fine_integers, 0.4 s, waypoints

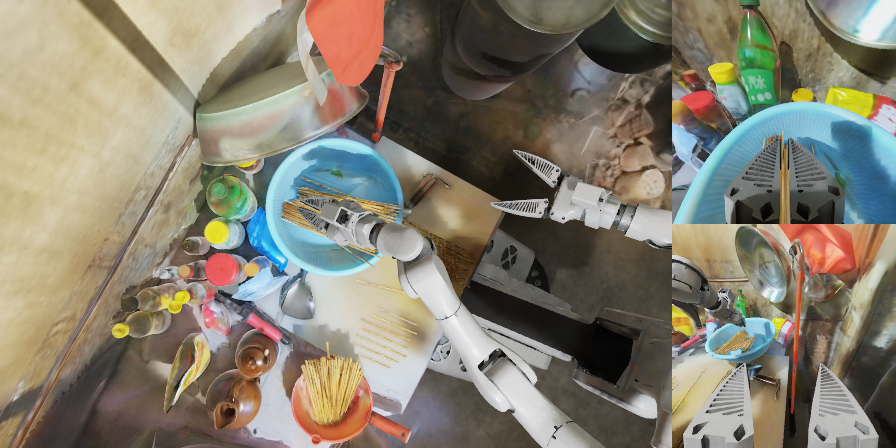R 351 -266 221, 92 -1 -39, 0 -100 2, 119. L 761 -27 138, 77 -1 -64, -1 -100 0, 12. Camera 640 61 1379, 3 -6 -100, -92 -40 0
35064,-26600,22060,26000,126,17312,11885,76060,-2744,13827,28388,-179,13263,1222

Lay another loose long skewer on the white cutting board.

35064,-26600,22060,26000,126,17312,11885,76526,-2710,13354,28403,-186,13319,1387
